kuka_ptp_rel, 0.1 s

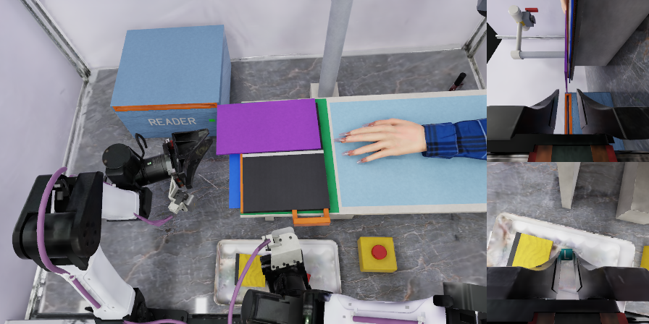R joints 84 97 45 -13 48 57, 137 5 28, 76 21 -61, 27 -96 1, 24. L joints 4 108 32 77 76 90, 382 177 147, 32 -95 0, 0 0 -100, 36. Camera -4 4 835, 43 11 -89, 6 -99 -10

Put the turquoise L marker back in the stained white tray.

R: PTP_REL {A1 0.00, A2 0.00, A3 0.00, A4 0.00, A5 0.10, A6 0.00}
R: GRIP(37.5)
L: PTP_REL {A1 -1.37, A2 0.27, A3 0.52, A4 -0.77, A5 -2.08, A6 0.30}
L: GRIP(35.6)
